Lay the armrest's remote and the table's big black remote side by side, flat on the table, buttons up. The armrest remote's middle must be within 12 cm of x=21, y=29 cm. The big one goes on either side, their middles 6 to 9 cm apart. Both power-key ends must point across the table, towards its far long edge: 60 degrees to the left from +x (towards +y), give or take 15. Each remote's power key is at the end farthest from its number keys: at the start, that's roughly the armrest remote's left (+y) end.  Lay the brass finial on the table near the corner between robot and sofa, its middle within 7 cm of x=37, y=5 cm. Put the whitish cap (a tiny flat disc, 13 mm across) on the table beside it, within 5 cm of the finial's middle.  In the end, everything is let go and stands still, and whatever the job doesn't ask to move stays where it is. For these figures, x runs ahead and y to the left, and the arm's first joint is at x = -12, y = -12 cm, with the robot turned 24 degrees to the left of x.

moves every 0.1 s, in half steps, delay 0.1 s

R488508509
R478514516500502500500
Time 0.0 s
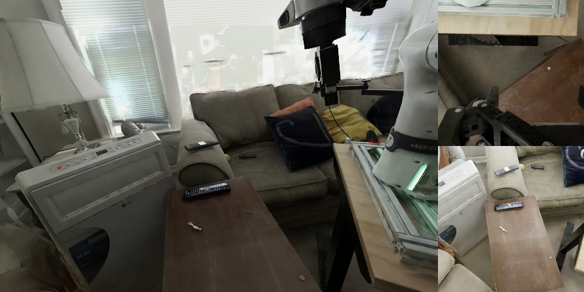C525 R559526346522597491462500408083e659428341

R454530535502512501500
R433544553502522501500
R410560575502548501500
R394570589503570502500
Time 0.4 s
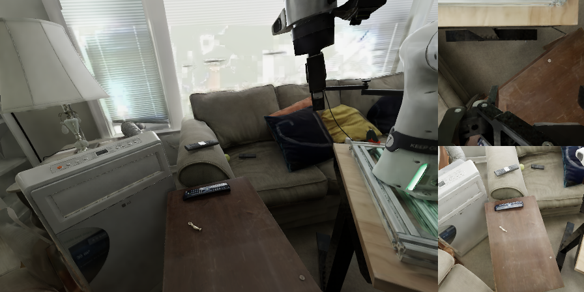C525 R553530350519598490456499410083e653425341

R383576595504588501500
R378578594504598501500
R377578588504602501500
R375580584503604502500
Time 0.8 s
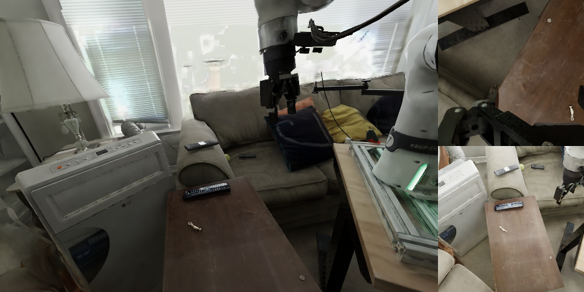C525 R538540364511599487424500435083e635420344

R373580580504606501500
R372580579504606501500
R372580579506606499500
R374580583507606498500
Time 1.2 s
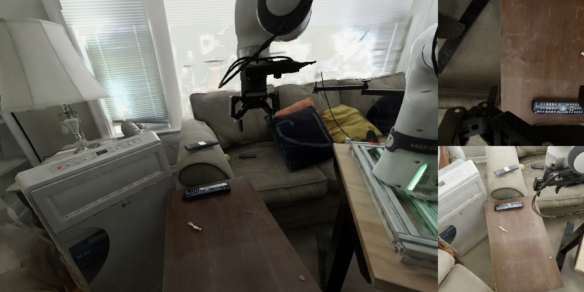C525 R522551376501599487401499483083e615420353

R374584586507604498500
R376586587508604496500
R378592587506604495500
R380598588506606495500
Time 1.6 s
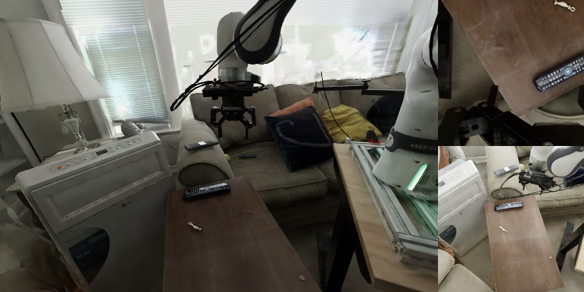C525 R507561386497600491404499529083e599424364

R384608586506606495500
R386614580508606493500
R394626573506602492500
R399632569507600490500
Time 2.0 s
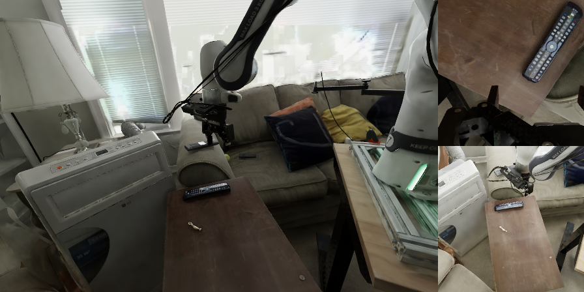C525 R493575398496600496432501574083e581434373

R413630560506578492500
R425626551506560495500
R443602537504538498500
R453578527503524500500
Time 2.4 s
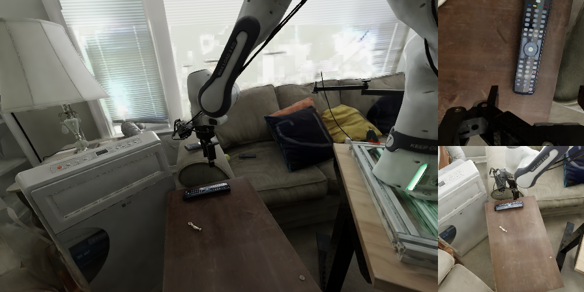C525 R482594406500600499468501595083e564450377

R465542517500514503500
R473516510500510503500
R480498507500508503500
R485492504500506503500
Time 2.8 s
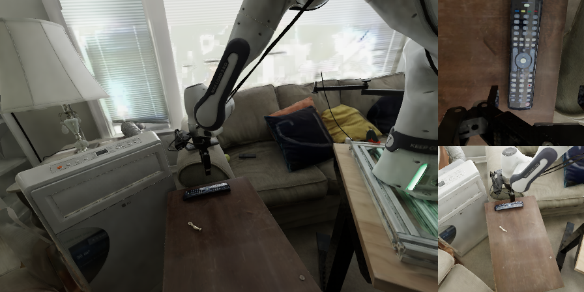C525 R478604409501600500476500597083e558460378

R490492503
R494494501
R497496500
hold
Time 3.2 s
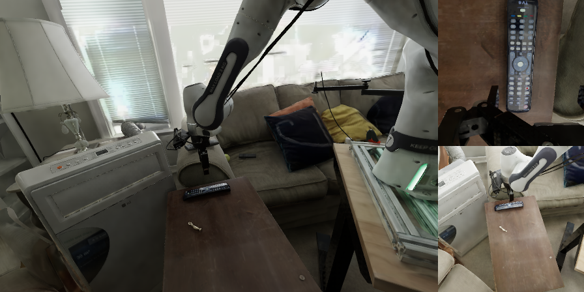C525 R476604410500600500478500598083e558460378

hold
hold
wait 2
R501514496498500499494
R500532493498500499494
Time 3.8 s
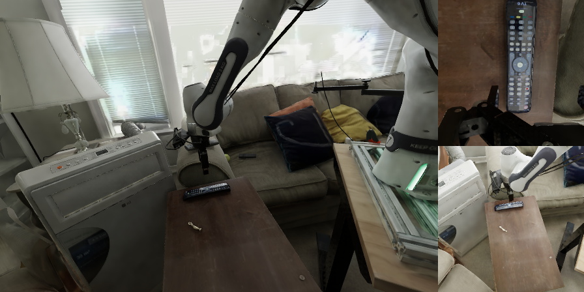C525 R476604410500600500479500598083e557461378

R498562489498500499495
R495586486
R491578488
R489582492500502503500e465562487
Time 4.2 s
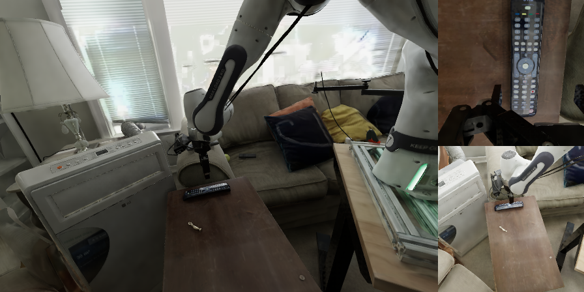C525 R477608409501600500479501598077e556463378

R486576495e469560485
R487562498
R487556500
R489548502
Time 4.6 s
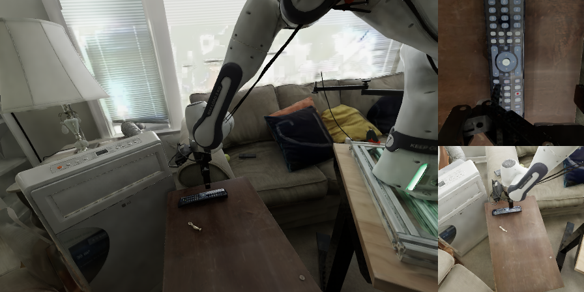C525 R477620406501600499482501598077e552471376

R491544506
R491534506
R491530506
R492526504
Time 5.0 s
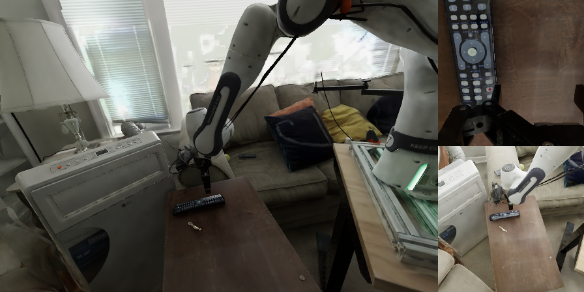C525 R477625406501600500482500598077e550476376

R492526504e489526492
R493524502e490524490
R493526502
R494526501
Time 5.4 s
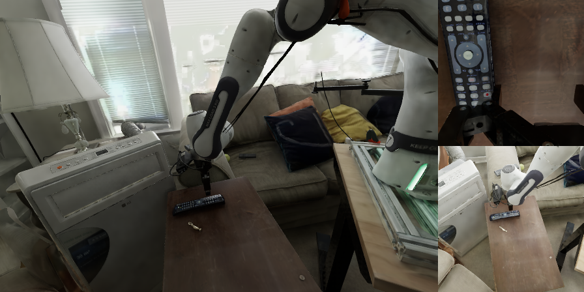C525 R476628407501600499483501598077e549478375

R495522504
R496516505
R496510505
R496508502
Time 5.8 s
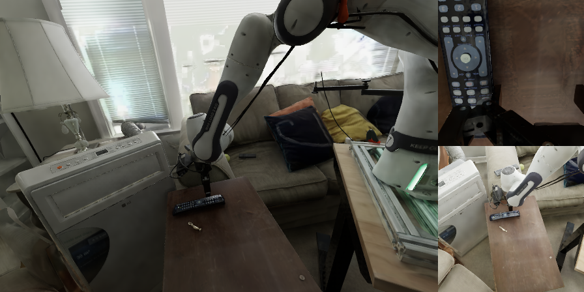C525 R476630407501600500482500598077e548480375

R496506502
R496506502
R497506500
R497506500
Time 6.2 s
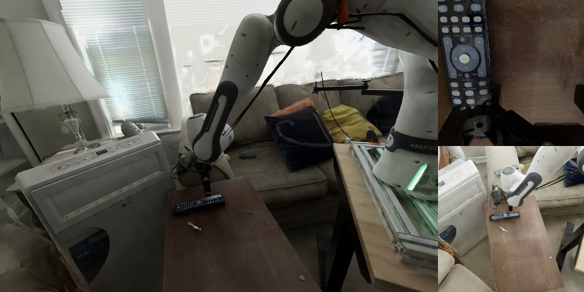C525 R476630407501600500481500598077e548480375

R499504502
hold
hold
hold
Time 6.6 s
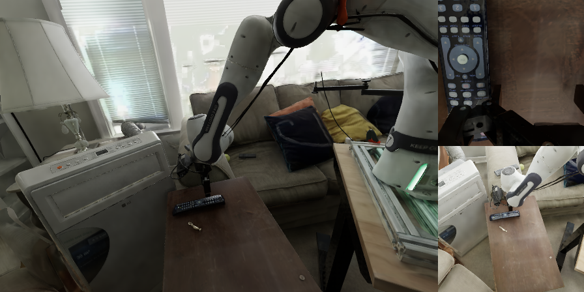C525 R476631407500600500480500598077e548481375

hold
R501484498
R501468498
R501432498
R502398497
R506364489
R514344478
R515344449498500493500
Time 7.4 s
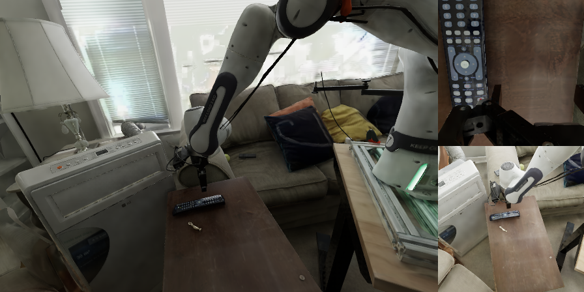C525 R472621408497600500480499598077e550475374

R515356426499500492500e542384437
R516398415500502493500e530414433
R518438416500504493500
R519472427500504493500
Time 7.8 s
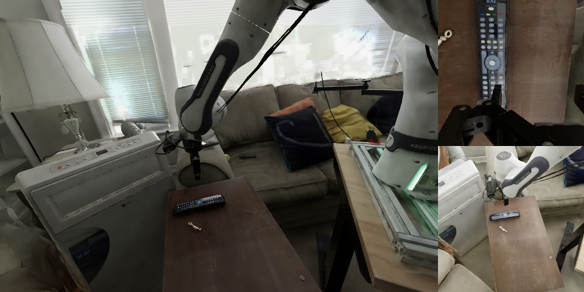C525 R468603400497600500478500598077e554463368

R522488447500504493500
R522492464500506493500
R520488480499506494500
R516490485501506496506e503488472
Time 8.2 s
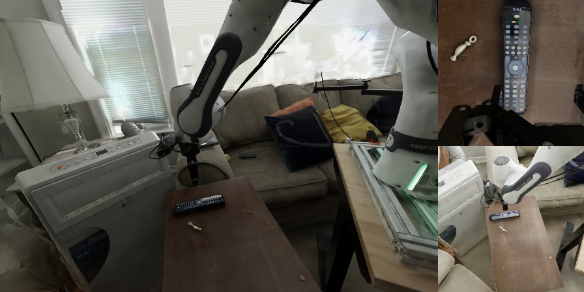C525 R468602391498600500477500597077e554461363

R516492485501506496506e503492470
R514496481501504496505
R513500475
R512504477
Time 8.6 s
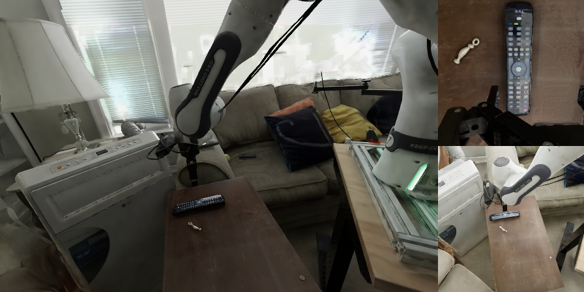C525 R467602389498600500479500598084e554461360

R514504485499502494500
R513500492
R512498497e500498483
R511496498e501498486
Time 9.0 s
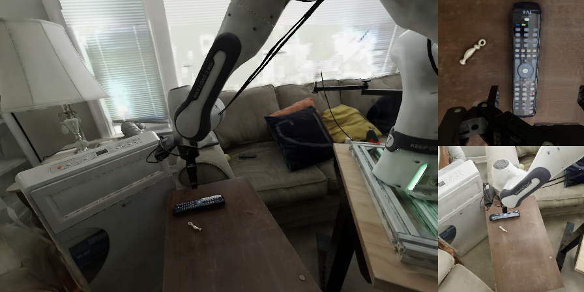C525 R468603387498600500479500598084e553461359

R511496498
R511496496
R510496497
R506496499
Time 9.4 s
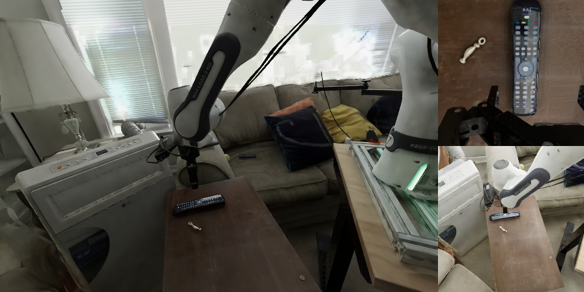C525 R468603387499600500480500598084e553461357

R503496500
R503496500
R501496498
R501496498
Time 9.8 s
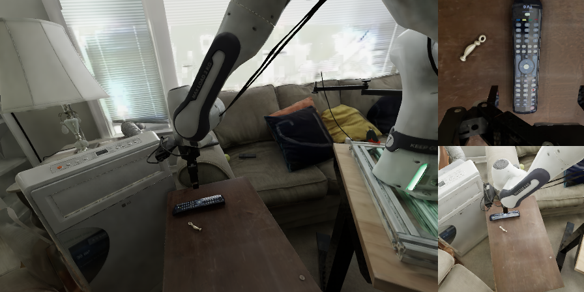C525 R469603387500600500480500598084e553461357

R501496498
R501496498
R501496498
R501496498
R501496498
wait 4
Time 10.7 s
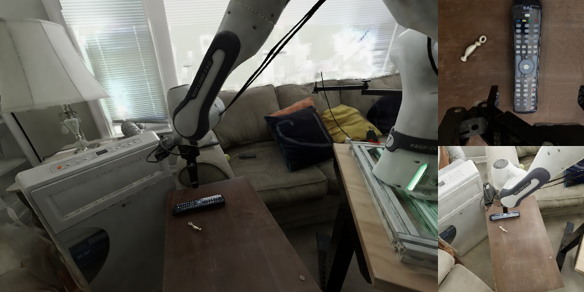C525 R469602387500600500480500598084e553461357

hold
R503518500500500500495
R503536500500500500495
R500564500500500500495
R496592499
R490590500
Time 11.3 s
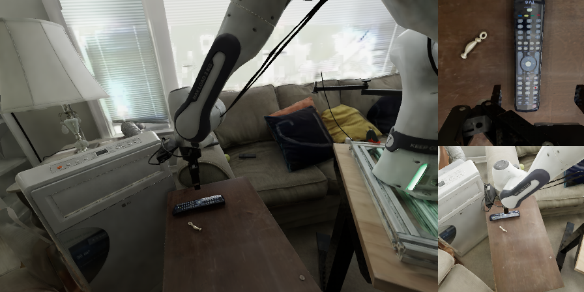C525 R470604387502600499480501598078e553462357

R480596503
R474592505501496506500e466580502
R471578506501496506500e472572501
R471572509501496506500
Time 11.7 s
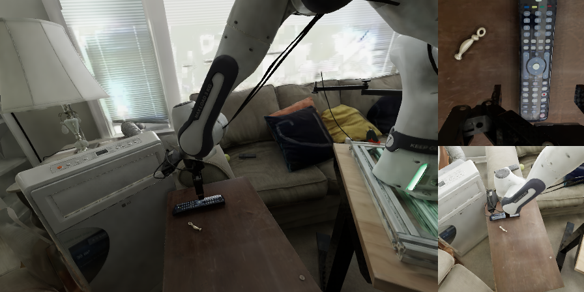C525 R473615386503600500481501598078e550468357

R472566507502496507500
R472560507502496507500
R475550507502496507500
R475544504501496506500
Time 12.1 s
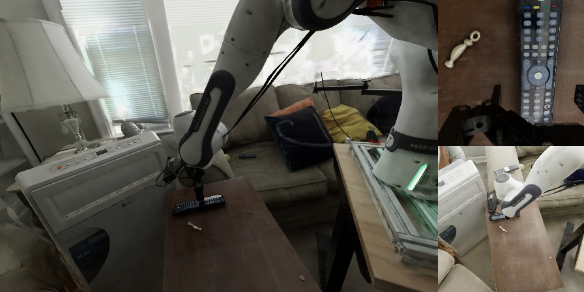C525 R472623386503600500481501598078e547475357

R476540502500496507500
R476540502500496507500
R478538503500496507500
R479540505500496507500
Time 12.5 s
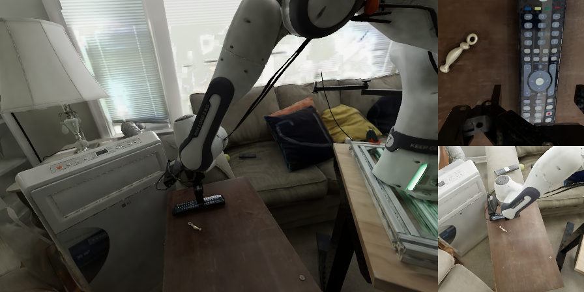C525 R472626386503600500481500598078e546477356

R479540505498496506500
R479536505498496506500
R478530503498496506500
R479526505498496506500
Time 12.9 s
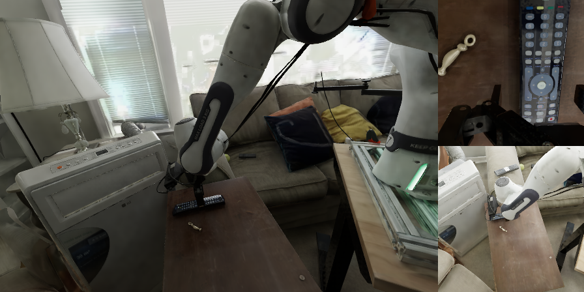C525 R472628386503600501481500598078e546479356

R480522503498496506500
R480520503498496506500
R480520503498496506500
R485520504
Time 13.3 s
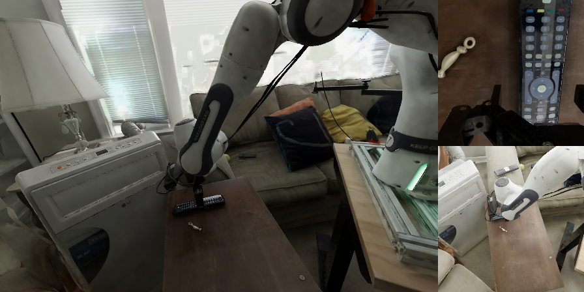C525 R471629386502600500480500598078e546480357

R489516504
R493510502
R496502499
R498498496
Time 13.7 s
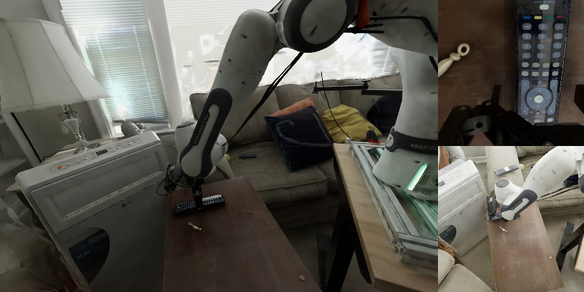C525 R469632387500600500479500598078e545483358

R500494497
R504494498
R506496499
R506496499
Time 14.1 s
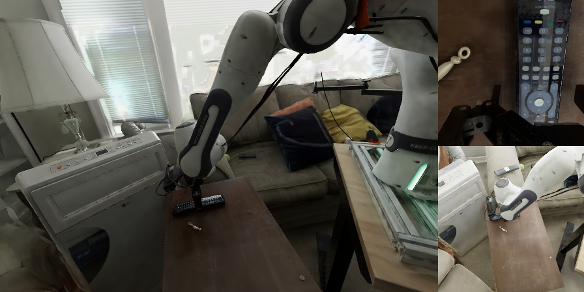C525 R469632387500600500479500598078e545483358

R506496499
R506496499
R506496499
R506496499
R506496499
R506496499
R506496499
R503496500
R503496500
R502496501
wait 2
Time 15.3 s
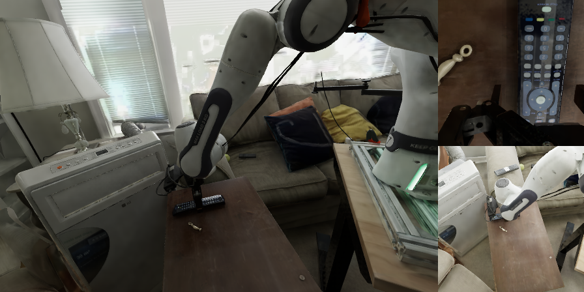C525 R469631387500600499479501598078e545483358

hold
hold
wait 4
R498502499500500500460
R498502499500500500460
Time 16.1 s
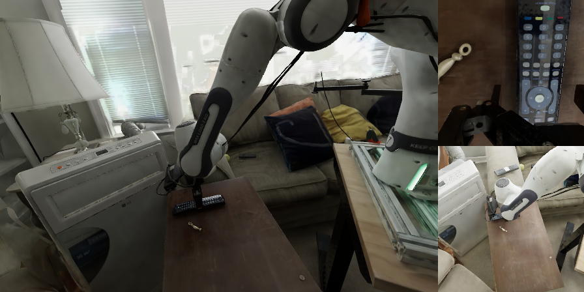C525 R469631387500600500479500598078e545483358

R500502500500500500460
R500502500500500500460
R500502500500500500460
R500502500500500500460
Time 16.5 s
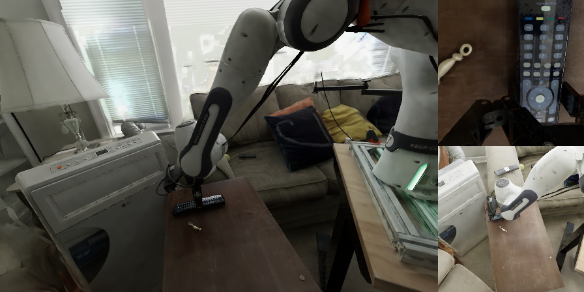C525 R469631387500600500479500598049e545483358

R500502500500500500460
R500502500500500500460
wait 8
R499486502
R499470502
R503440492500488500490
R508410483500478500490
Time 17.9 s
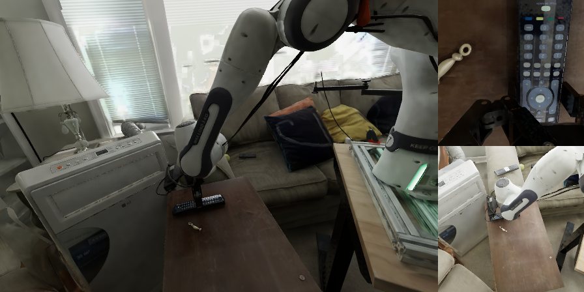C525 R469631387500600500479500598049e545482358

R519400464500450500490
R530402450501426498490
R541420441502408497490
R547438433500400497490
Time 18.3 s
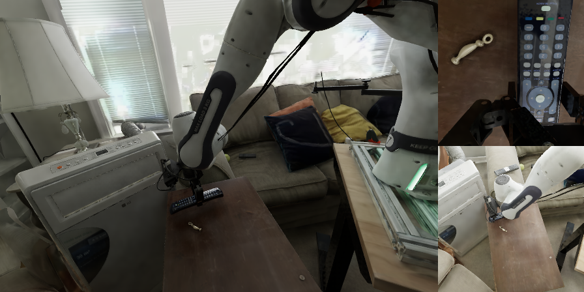C525 R469622384499600500462499592049e547475356

R547454433498396499490
R544462433500394500490
R542468437499394502490
R539472437499394502490
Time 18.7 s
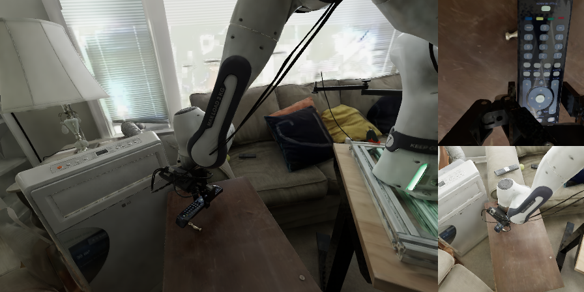C525 R476617372501600501418501557049e551466355

R538474439499394502490
R535474439498394503490
R535476439498394503490
R535476439498394503490e522464511
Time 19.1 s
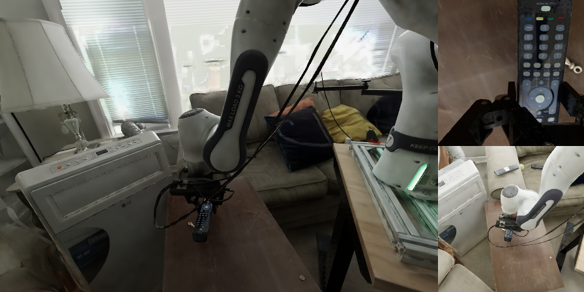C525 R481616362501600501400501508049e553462356

R534476441498394503490
R532476439499394502490
R531476438499394502490
R531476438498394503490
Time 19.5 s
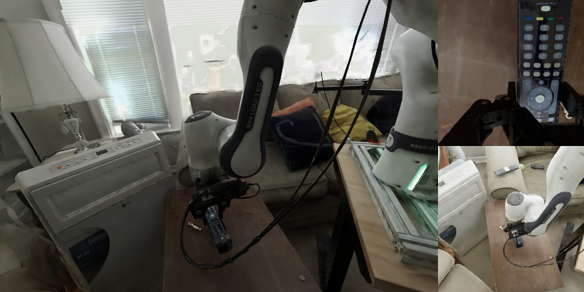C525 R487616352502600501410502457049e554459356

R530478440498396503490
R530480443498396503490
R528486446499398504490
R525490446499400504490
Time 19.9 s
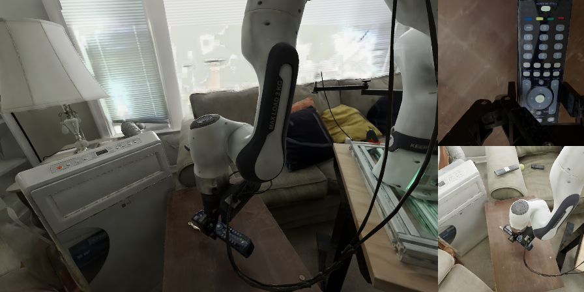C525 R492616342502600500443502418049e555458356

R521494451498406503490
R518500456498412503490
R511508461498420503490
R509520464496428505490
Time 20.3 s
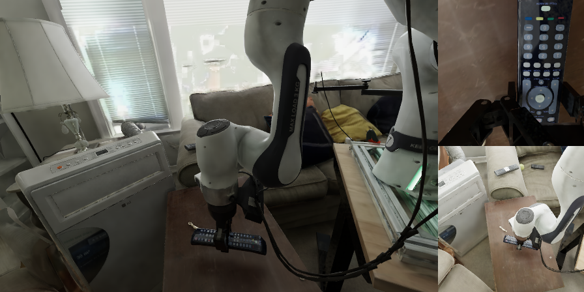C525 R497617335502600501481501402049e555458355

R505536469496440505490
R503552472496450505490
R495556479498466503490
R486556485498478503490
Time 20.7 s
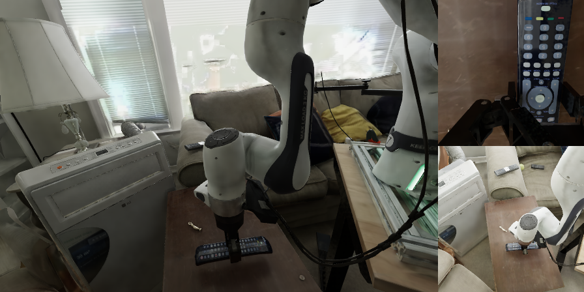C525 R501622330502600500514500401049e553461355

R478544493499488504490
R471534499500492507490
R470524503500494507490
R472518504501494506490
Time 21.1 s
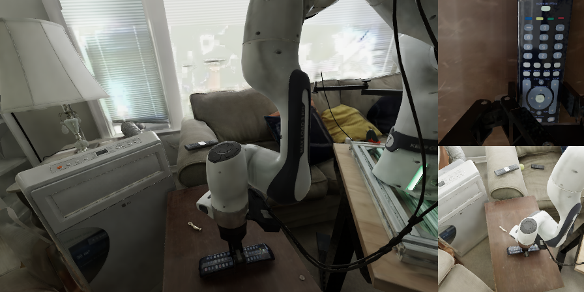C525 R502629328503600499519499402049e550466354

R473510503501494506490e494514491
R473506503502494507490e496510492
R476502502501496506490
R477500501501496506490
